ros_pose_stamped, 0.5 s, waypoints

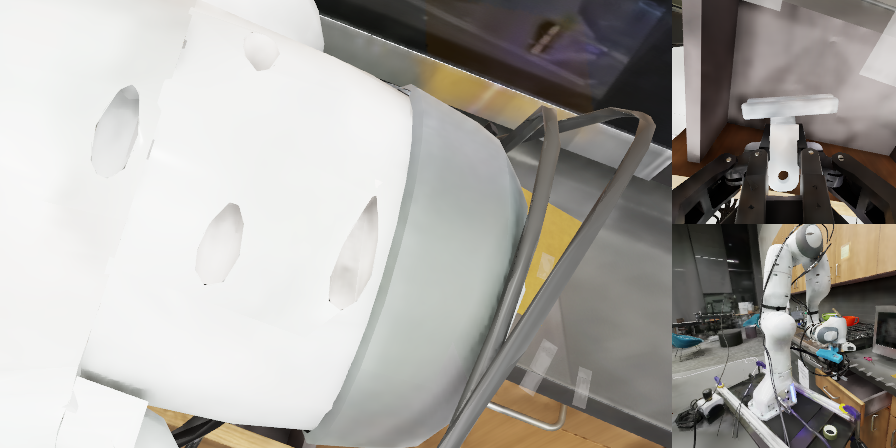R 311 -126 94, -1 0 -100, -18 -98 0, 23. Camera 3 2 1008, 39 -33 -86, -13 -95 30
pose: {position: {x: 0.3107, y: -0.1263, z: 0.0941}, orientation: {x: 0.996, y: -0.090, z: -0.003, w: 0.000}}
gripper: {position: 0.0230}

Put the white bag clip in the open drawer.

pose: {position: {x: 0.3304, y: -0.1339, z: 0.0471}, orientation: {x: 0.996, y: -0.093, z: -0.003, w: -0.001}}
gripper: {position: 0.0003}
